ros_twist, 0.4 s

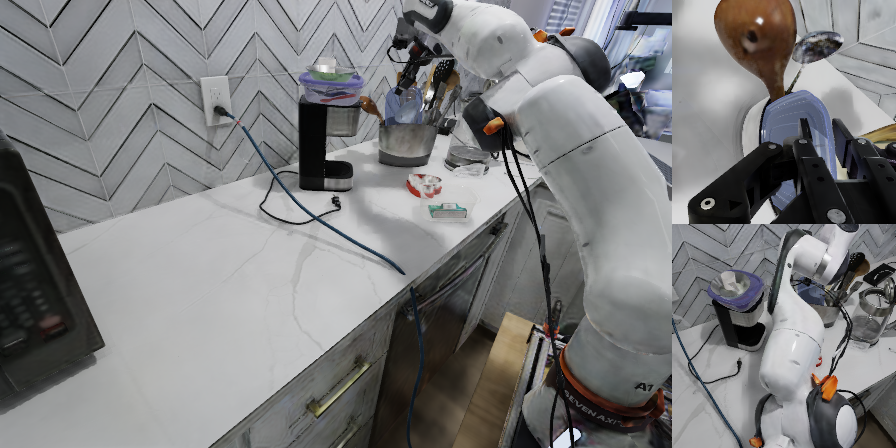R 674 -539 260, 50 -13 -85, 40 -84 37, 23. Camera 150 513 458, 49 -69 -53, -80 -60 5

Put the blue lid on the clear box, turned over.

twist: {linear: {x: 0.003, y: -0.004, z: 0.002}, angular: {x: -0.01, y: -0.01, z: 0.00}}
gripper: {position: 0.024}
